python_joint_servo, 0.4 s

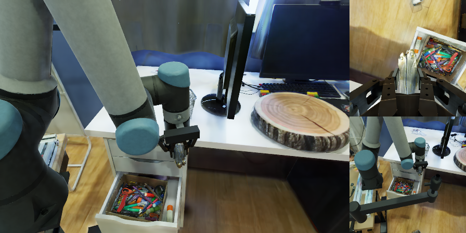R joints -184 -69 145 -170 -87 91, 379 117 30, 8 4 -100, -99 9 -8, 31. Camera 237 -313 490, 23 79 -57, 96 -27 1
arm.servo_j([-3.218, -1.206, 2.523, -2.964, -1.522, 1.582])
arm.gripper.move(0.031)

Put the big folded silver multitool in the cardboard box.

arm.servo_j([-3.150, -0.737, 2.485, -3.336, -1.503, 1.794])
arm.gripper.move(0.000)
